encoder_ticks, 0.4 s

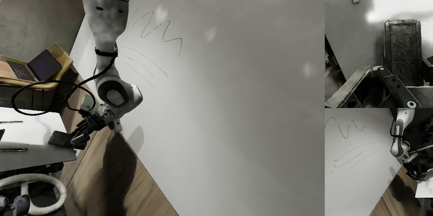R joints -8 22 0 -130 9 126 12, 410 -31 69, -42 18 -89, 45 89 -3, 49. Camera 151 -461 509, 84 49 -25, 54 -65 54
1958,2303,2047,570,2146,3484,2186,49

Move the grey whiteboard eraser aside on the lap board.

1959,2288,2047,569,2142,3471,2190,8
